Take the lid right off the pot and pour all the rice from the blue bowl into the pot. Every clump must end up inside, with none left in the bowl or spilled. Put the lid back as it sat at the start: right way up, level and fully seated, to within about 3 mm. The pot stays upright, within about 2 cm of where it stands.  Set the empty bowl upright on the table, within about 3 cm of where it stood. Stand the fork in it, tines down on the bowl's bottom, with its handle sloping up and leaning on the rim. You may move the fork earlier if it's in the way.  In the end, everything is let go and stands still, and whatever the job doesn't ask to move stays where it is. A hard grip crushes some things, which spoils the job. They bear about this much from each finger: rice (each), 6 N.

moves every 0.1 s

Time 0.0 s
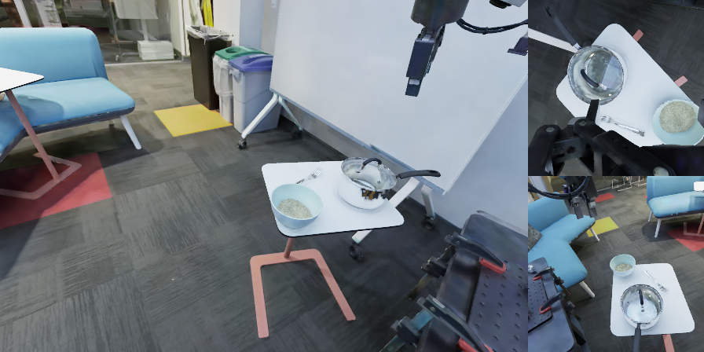C537 R580532376526595515447527419085e636427280

R503509507499496501460
R507518514497491502460
R513536529495482504463
R518551541493475505472
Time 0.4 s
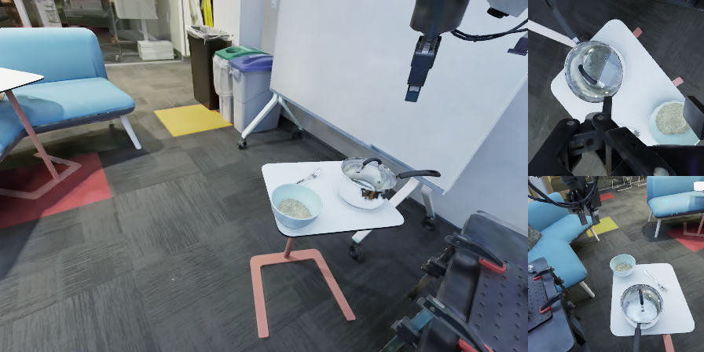C537 R582537380522596514455523414060e635427283

R523563550491470506481
R524569555490468507491
R523571556489467507500
R521571558490466507500
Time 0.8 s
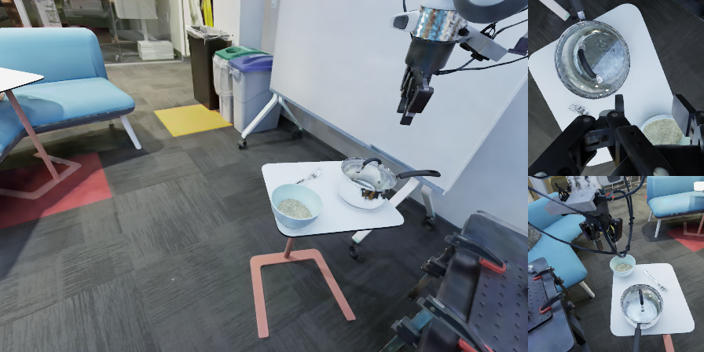C537 R590556393511599509482511402046e628429297

R518566558491467506500
R516562559492469506500
R513557555493472505500
R511553551494474505500
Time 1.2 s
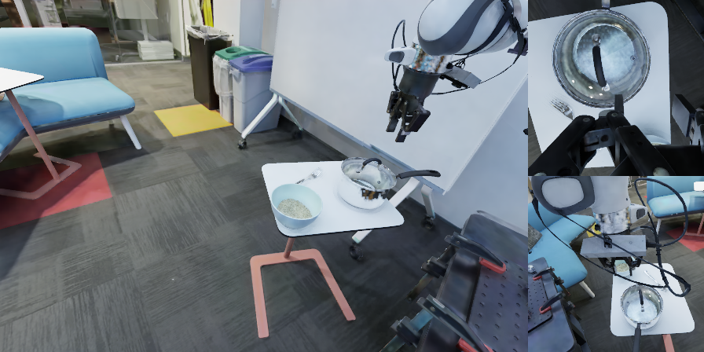C537 R598574405503600502511501401046e619435315

R506548543497481504500
R503544537499488503500
R499538528500493502500
R497533522501496502500
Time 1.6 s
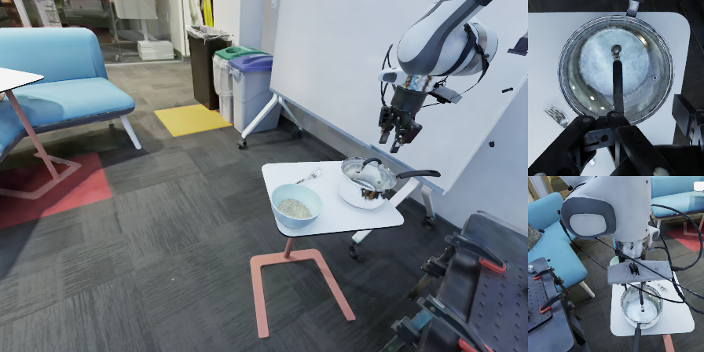C537 R601587413502600499523498403046e615443327

R495524517501498502500
R495518514
R495510512
R496504511502499502500
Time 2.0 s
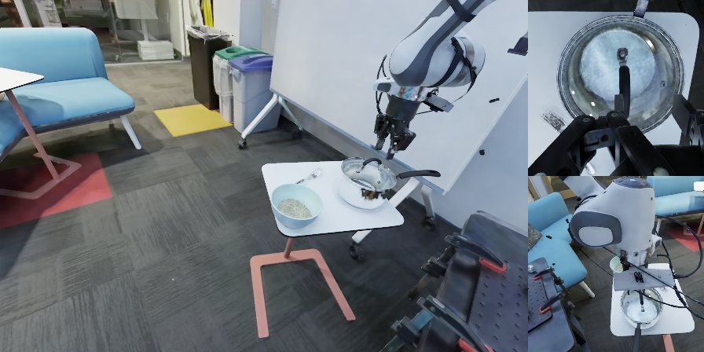C537 R601592414502600498524498403046e614447332

R496501511502499502500
R496500510502499502500
R496500509
R496500509
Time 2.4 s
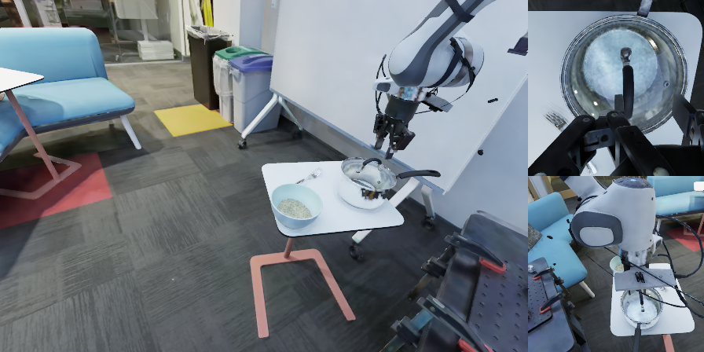C537 R600592415502600499524499403046e614447332

R497501507
R498501505
R499501503
hold
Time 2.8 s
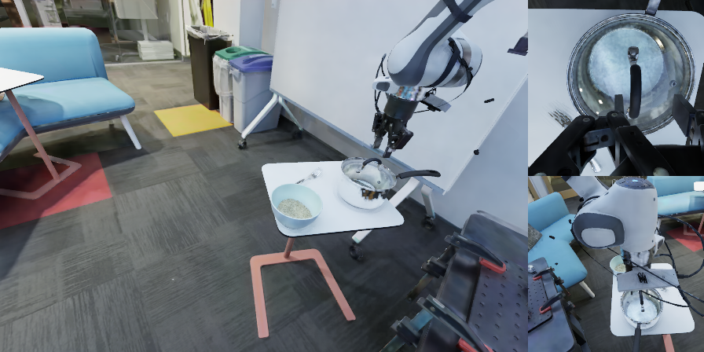C537 R600593417501600500524500403046e614448333

hold
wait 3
R499510501
R497521502
R496529504
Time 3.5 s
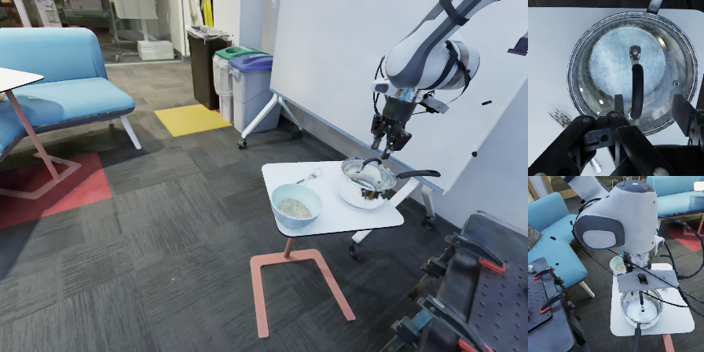C537 R599595417500600500524500403046e613449334

R496534505
R497529506
R498523506
R499513506
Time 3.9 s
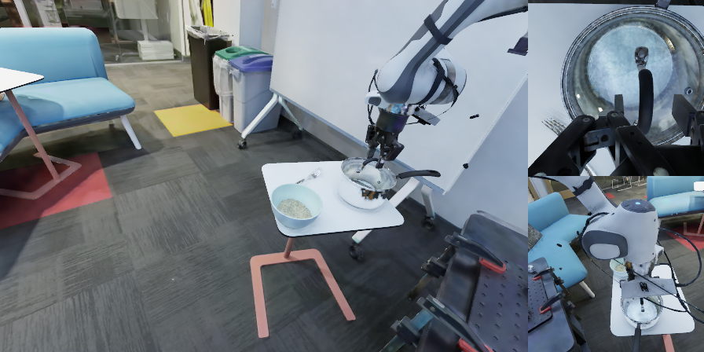C537 R598603418501600500524500403046e612454339

R499505505
R499501503
R499499502
R499499501500499500460
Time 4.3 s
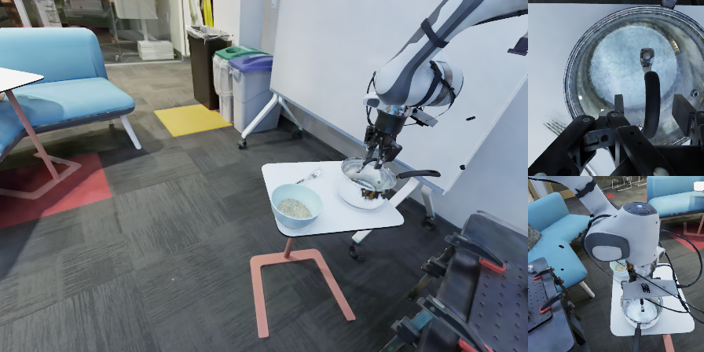C537 R598604419501600500524500403045e611455340

R500500500499500500460
R500500500499500500460
R501500499499500500466
R500501499499500500475
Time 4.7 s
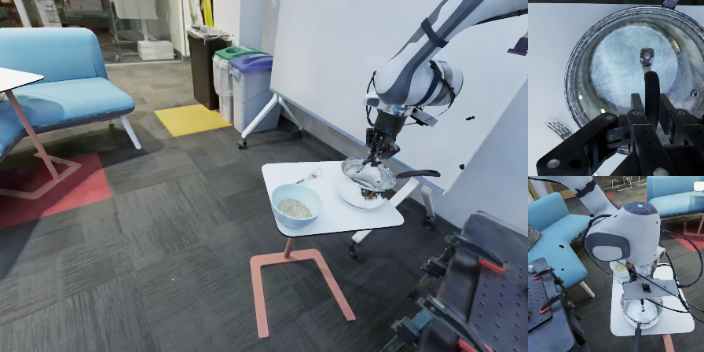C537 R598604419500600500525500403015e611455340

R500500499499500500484
R500500497499500500487
R501500496499500500487
R501487496499500500487
R501475496
R500451496
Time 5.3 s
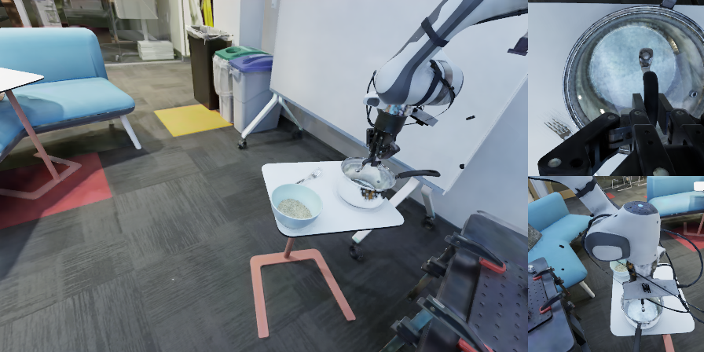C537 R598604419500600500525500403013e611455340

R500427497
R482425506500504500490
R466431514500508499490
R446457521500515498490
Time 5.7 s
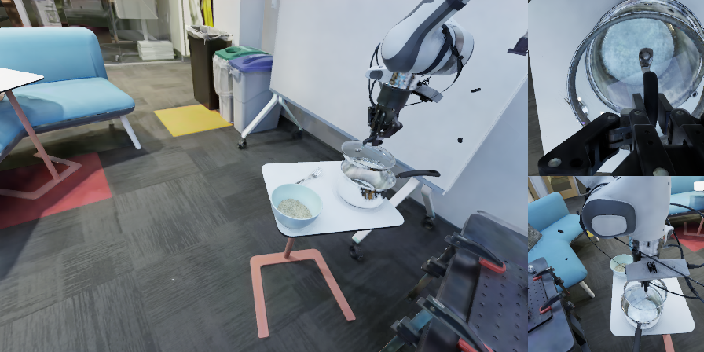C537 R592586422497600499521500402013e613448333

R434481527500520497490
R429499532500524496490
R428510537500525496490
R429514542500526496490
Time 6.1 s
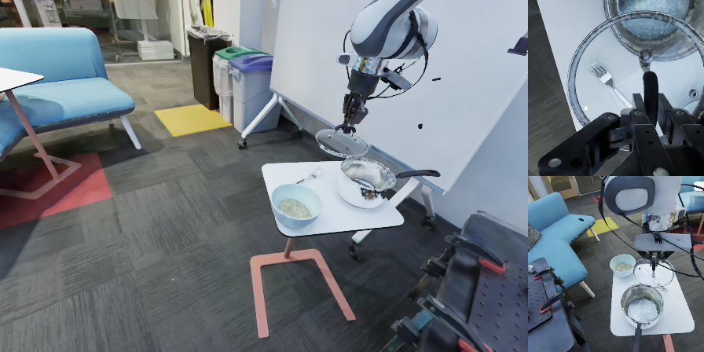C537 R570583430497600499500499400013e605454336

R429513545500527496490
R428512547500527497490
R427512548500528497490
R434527545501527497490
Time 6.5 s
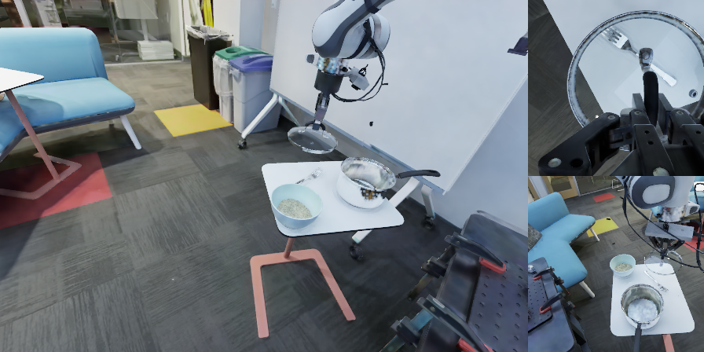C537 R550588440497600498475498403013e596470343

R441542541501527497490
R460558531501521497490
R475567523502516496490
R487563517502510496490
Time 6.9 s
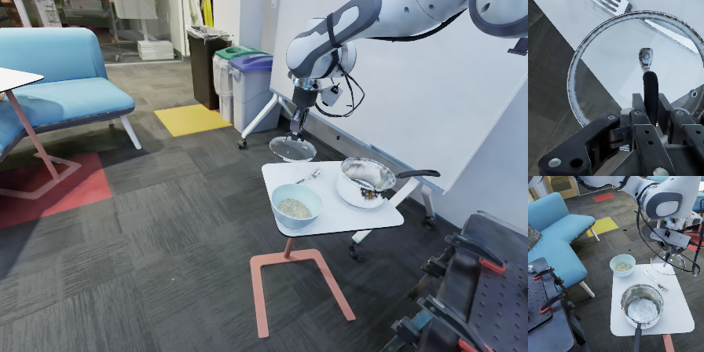C537 R539605446498600497458497410013e590491349

R493555514502506497490
R494540513503504498490
R494529513503503499490
R494518513504503499490
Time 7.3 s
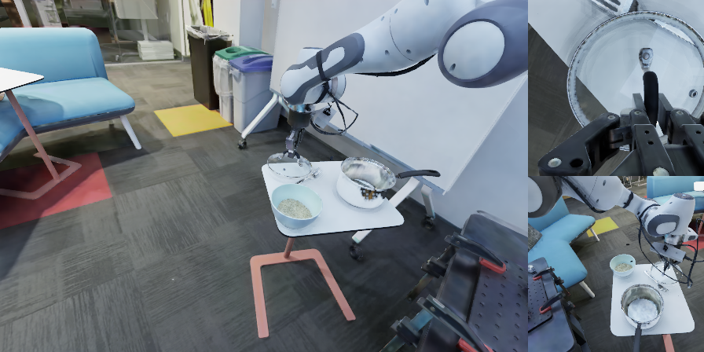C537 R539621447500600497456497410013e589506351

R493511512504503499490
R493507511503502499490
R494505510503502499490
R496504508502502499490
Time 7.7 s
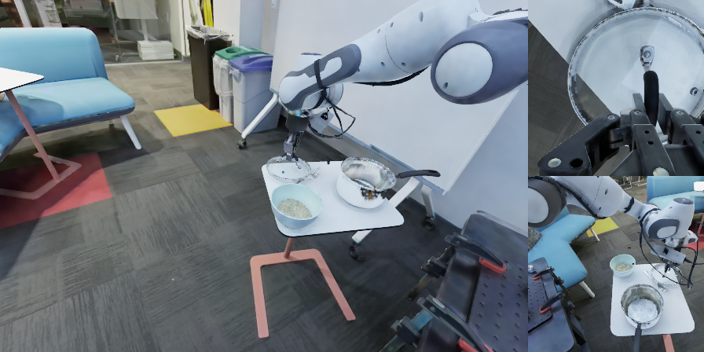C537 R538624448499600498455498411013e589511352

R497502506502502499490
R498502504502502499490
R498500502501502498490
R497500502501502498490
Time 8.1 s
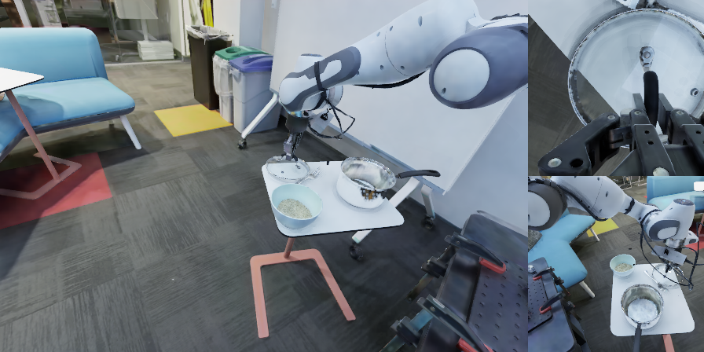C537 R538625449499600498455498411013e590513352

R497500501501502498490
R498499501
hold
hold
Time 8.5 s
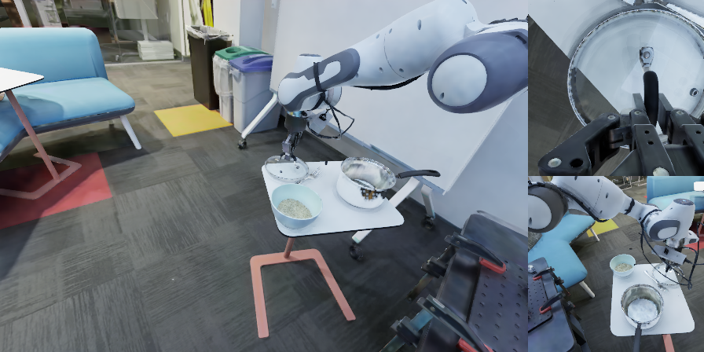C537 R537625450499600499454498411013e590514352

hold
R502499500
R502499500
R502499500
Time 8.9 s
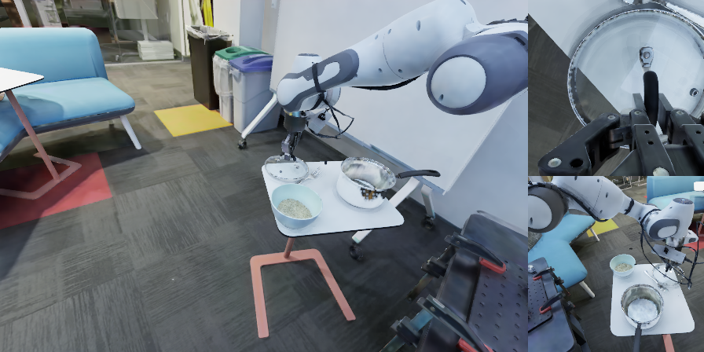C537 R537625450500600499454499411013e589514351

R502500500
R503500500
R503500500
R502500500
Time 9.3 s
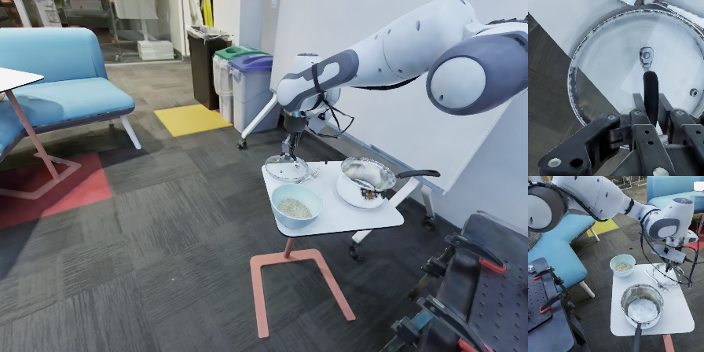C537 R537625450501600499454500411013e589514351

hold
hold
hold
R500499500500500501529
R500499500500500501529
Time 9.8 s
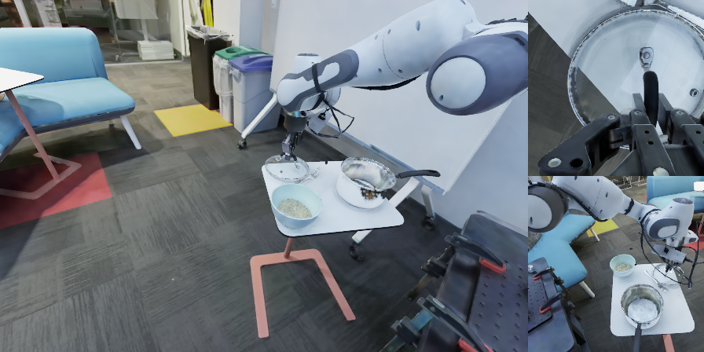C537 R537625450501600499454500411017e589514351

R500499500500500501528
R500499500500500501520
R500487499500500501512
R500475499
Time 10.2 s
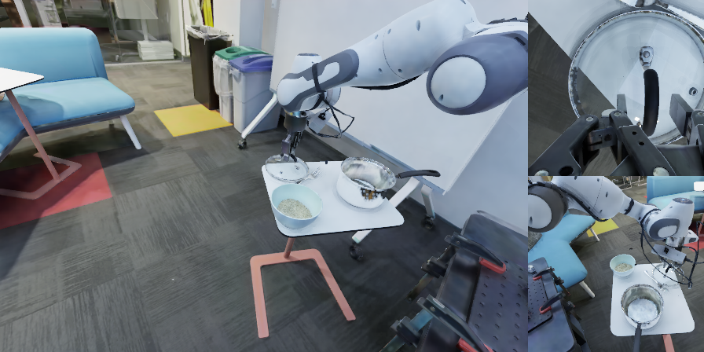C537 R537624450501600499454500411042e589513351

R497454489501504500500
R495437479502508499500
R489443451503516496500
R485455426504523494500
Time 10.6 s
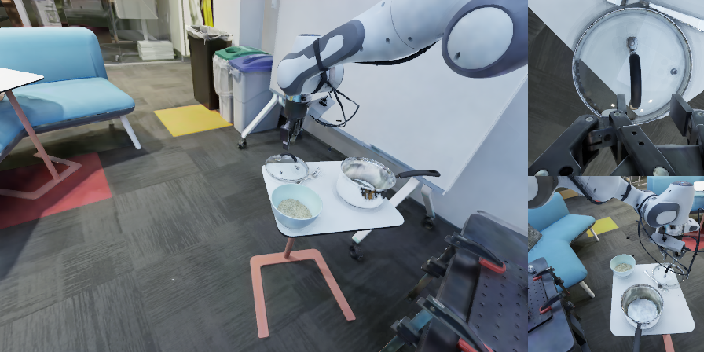C537 R534610447501600502445502416042e586498348

R484475406505527493500
R487490396506529492500
R492498395506529492500
R495499400507530493500
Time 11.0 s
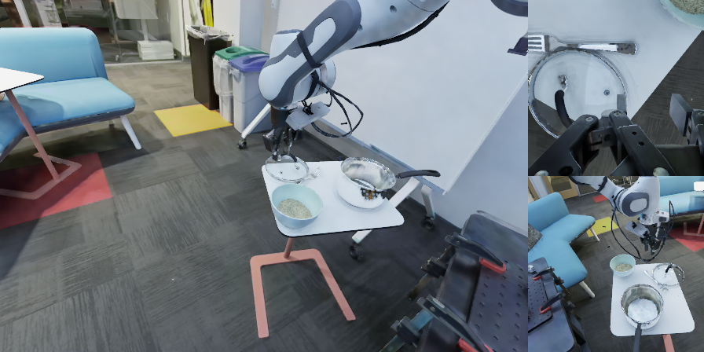C537 R525608419511599504425511435042e575480332

R496497410507528494500
R496495419507527495500
R496494429506523496500
R495495437506520497500
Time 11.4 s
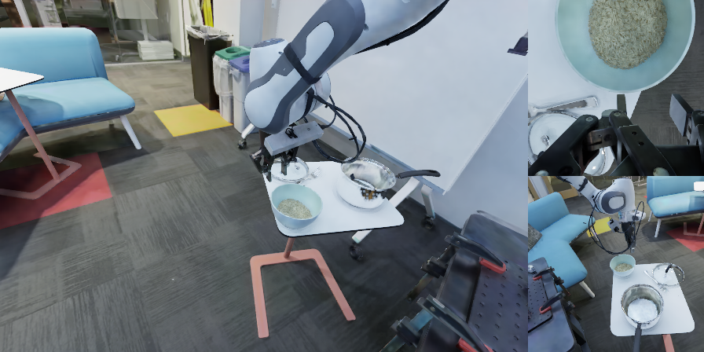C537 R521608395519598506412520457042e568473317

R496500448504513499500
R497505456503507500500
R500510468502503501500
R503514478
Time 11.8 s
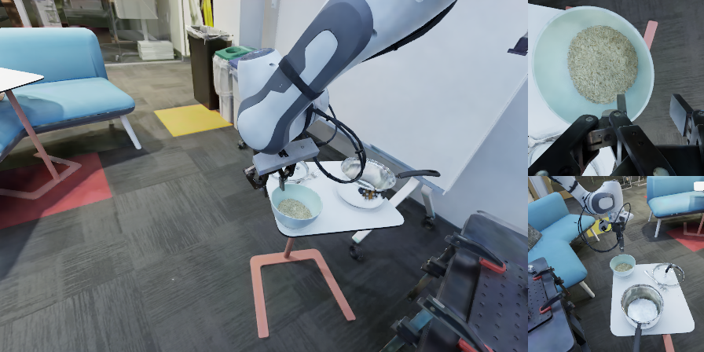C537 R519611382522597506409523465042e566470310

R503513487
R502512493
R499509497
R497506498
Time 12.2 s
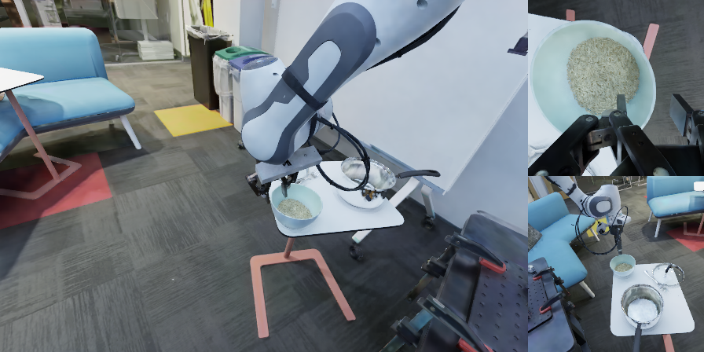C537 R521613380522597506409523465042e566471309

R496505499
R495505499
R495505499
R495505499
R496504499
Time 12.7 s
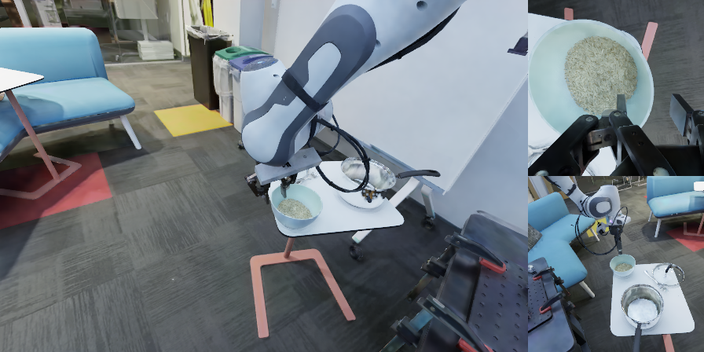C537 R520614379521597507409522465042e565471309

R498503499
hold
hold
hold
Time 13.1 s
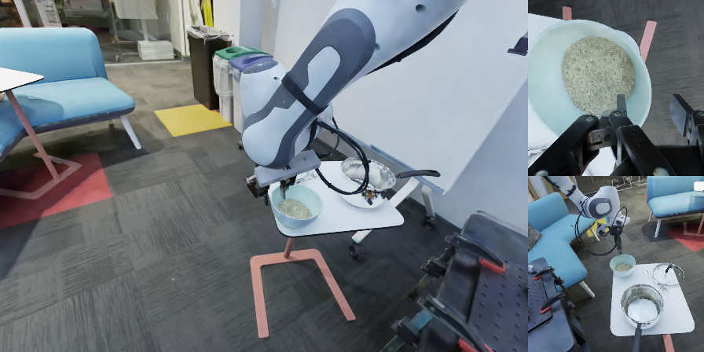C537 R520614379520598507409522466042e565471309

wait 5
R500510500
R501521501
R503529502
R503534503
R502530504
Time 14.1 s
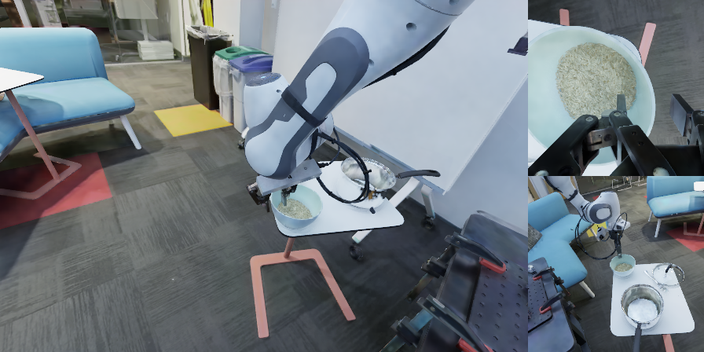C537 R522621378520598507408521466042e564474311

R499524505
R496514505
R495508505
R494504505
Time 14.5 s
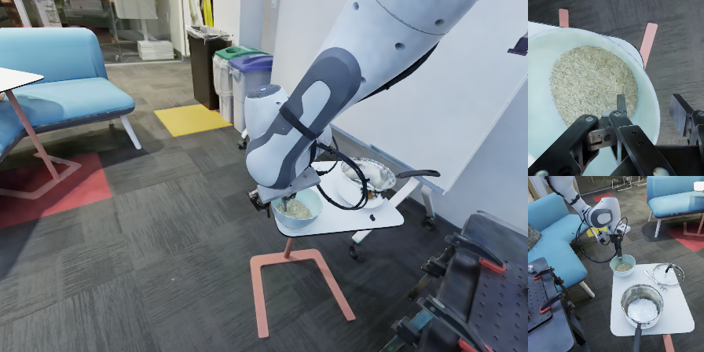C537 R522625379520598507408521466042e563477312

R495502504
R496503504500500500460
R497503503500500500460
R497503503500500499460
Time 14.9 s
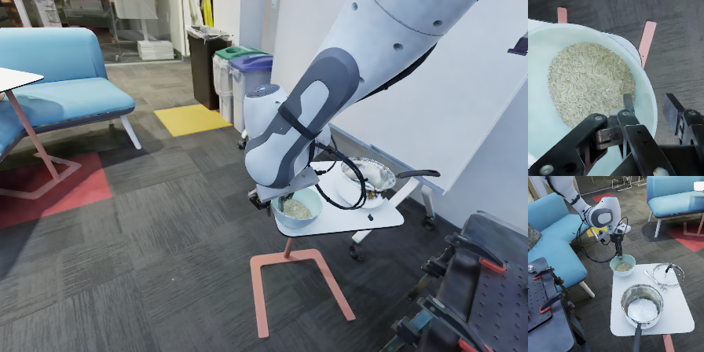C537 R521625379520598507408521466026e563478312

R498503502500500499470
R499502501500500499479
R501501500500500499488
R502500499500500499495
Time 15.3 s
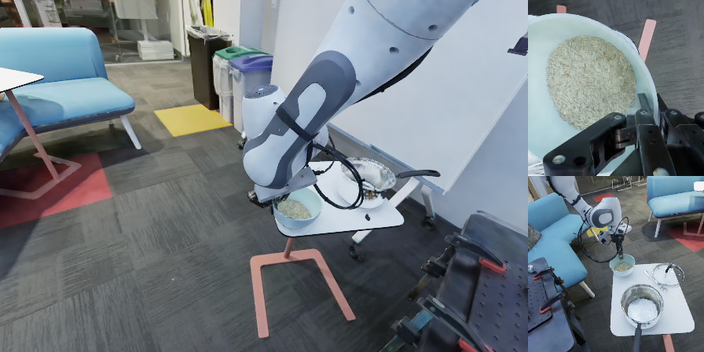C537 R521626380520598508408521466005e563479312

R502501498500500499495
R502490498500500499495
R502479498
R502460498
R502441498
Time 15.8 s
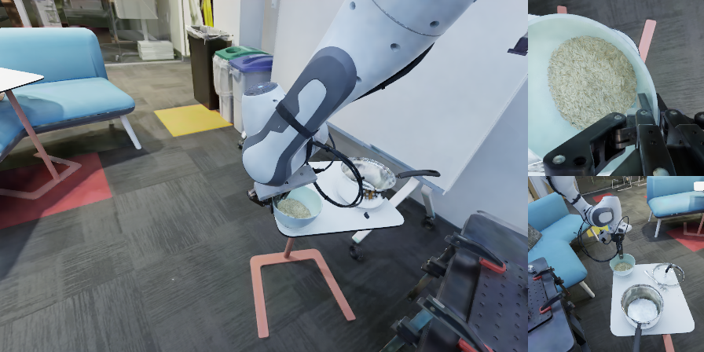C537 R520623381520598507408521466004e564477312

R514424505
R529414510500499500495
R547423517496499509495
R560435520491498518495
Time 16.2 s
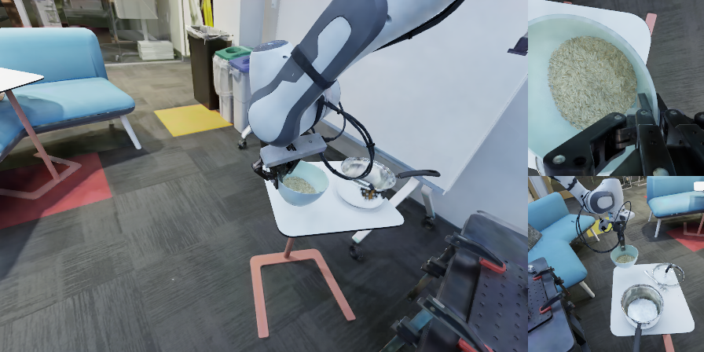C537 R522607385518598508408520467004e568467311

R567448522488498526495
R567454525488498531495
R563455524489498532495
R556455521491498532495
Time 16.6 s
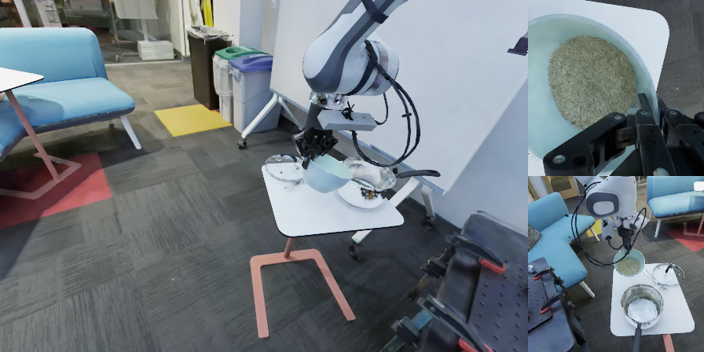C537 R542595397488599492406486468004e591453324

R547458517493498529495
R540462511494497525495
R531467506495497520495
R524472503496497517495
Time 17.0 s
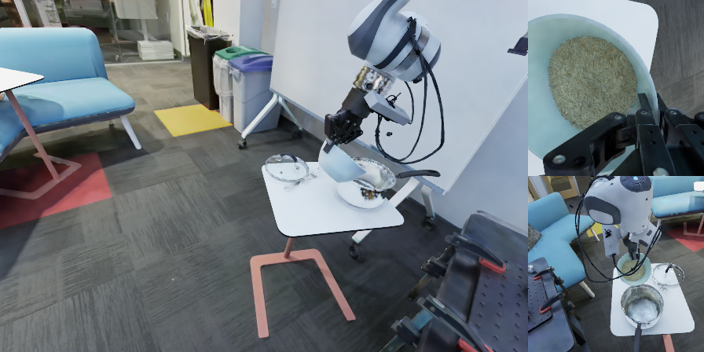C537 R555587404463592485413460471004e607448330

R516477500497497513495
R511481498498497510495
R505484497500498506495
R501487496501498504495
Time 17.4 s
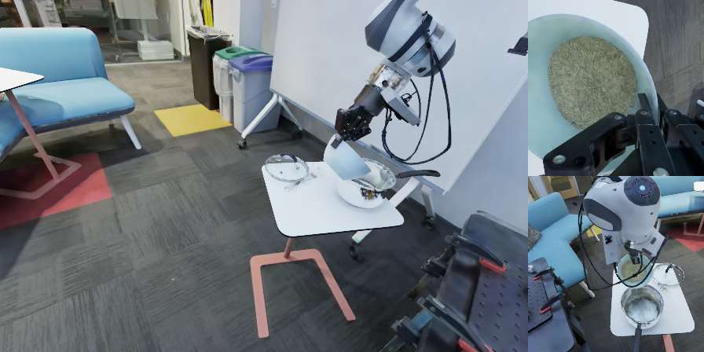C537 R559585405455588482417452471004e611447332

R499488495
R499488495
R501489495
R502489496
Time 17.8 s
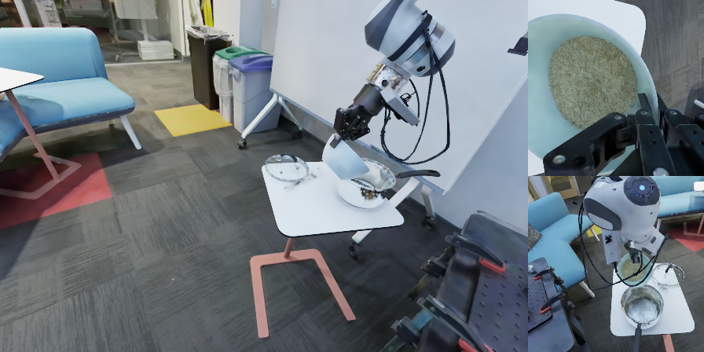C537 R558584405454587482418451470004e612447331

R503490496
R503492495
R503496494
R503499495
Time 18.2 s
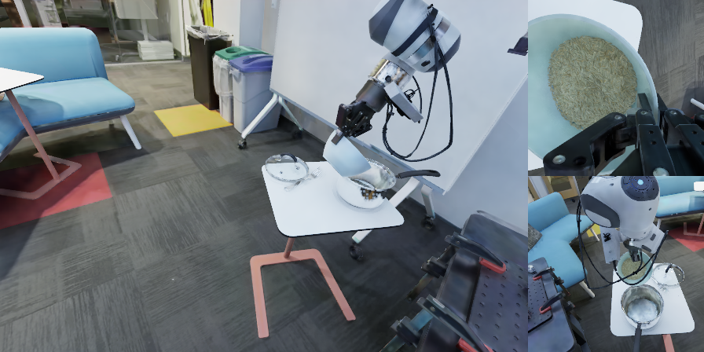C537 R559581405453587483419450469004e613446330

R502501496
R501502499
R500502501
R499502502
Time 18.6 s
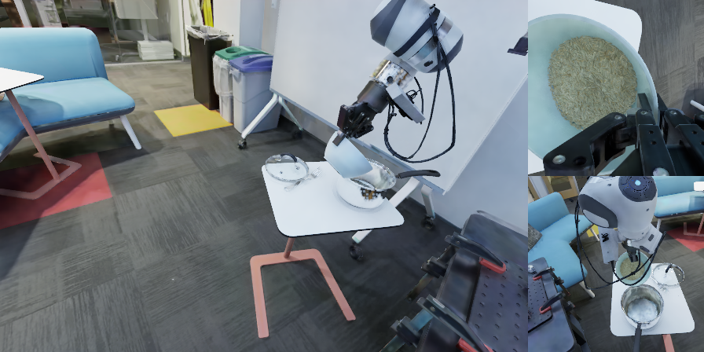C537 R559581403454587482419450470004e613445329

R499501503
R499501503
R499501503
R499501503
R499501503
R499501503
R499501503
R499501503
R499501503
R500502502
R500502502
R500502501
R500502501
R500502501
R504499503498500504495
R508496505496500509495
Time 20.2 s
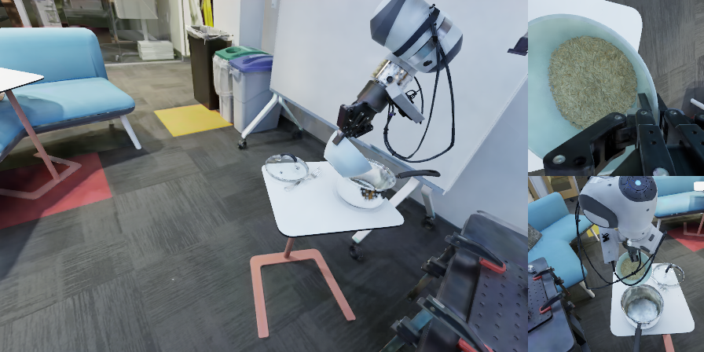C537 R559581404453587483419450470004e613445330

R516492508493500516495
R522488510490499521495
R526486512490499525495
R526486514490498526495
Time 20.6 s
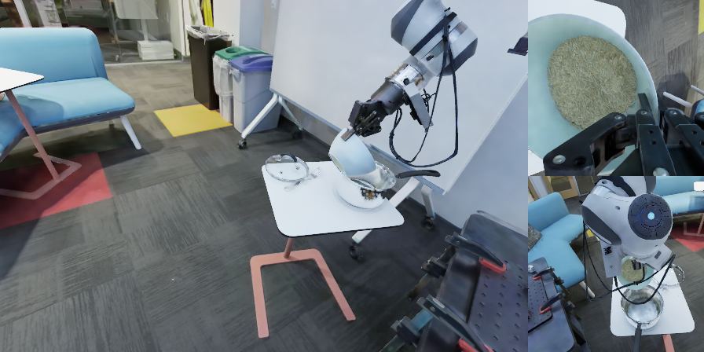C537 R566579407437575478430433475004e620448335

R525487513490498526495
R523489512490498526495
R521489511489498526495
R521489511489497527495
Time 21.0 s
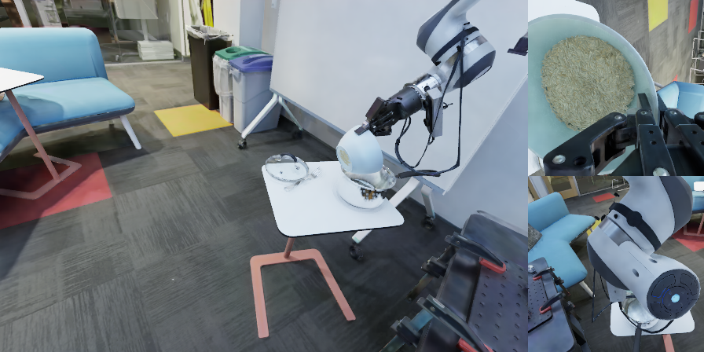C537 R575575411421555473448416482004e629455343

R522489511489497527495
R523489512490497527495
R523490511490498526495
R523490511490498525495
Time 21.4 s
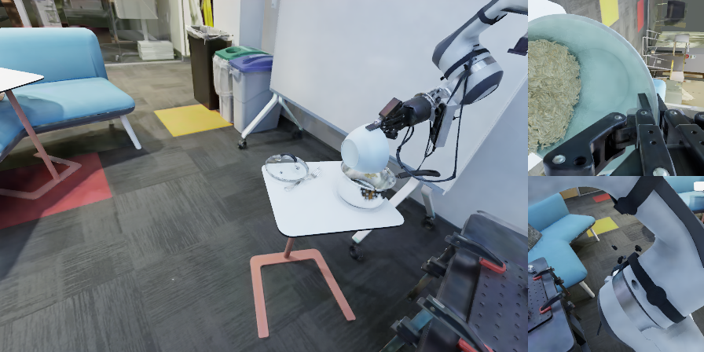C537 R583573414410532469470405490004e638466351

R521491510491497523495
R520492509492497522495
R519494508492497521495
R518495507492497520495
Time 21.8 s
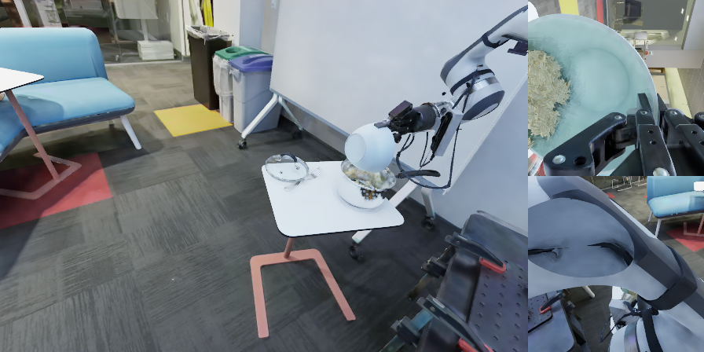C537 R590572417406511468490401496004e646478356

R517496506493497518495
R517497505493496516495
R515497504493496514495
R514497503493496513495
